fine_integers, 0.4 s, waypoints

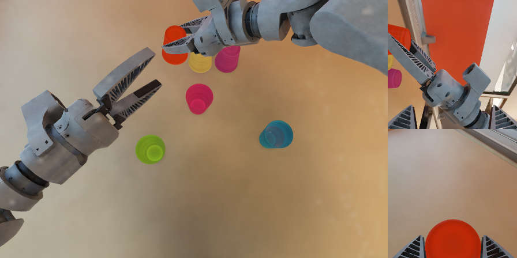R 659 78 130, 36 63 -69, 83 -55 -7, 62. L 492 119 263, 70 -71 -7, 10 0 99, 85. Camera 298 61 626, 23 -5 -97, -4 -100 4
65874,7803,13031,-22674,-11727,-9125,6247,49198,11936,26308,15202,6914,5413,8498

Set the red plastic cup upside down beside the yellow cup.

66616,8646,6702,-22550,-12965,-9331,5725,49183,11932,26325,15199,6910,5409,8457
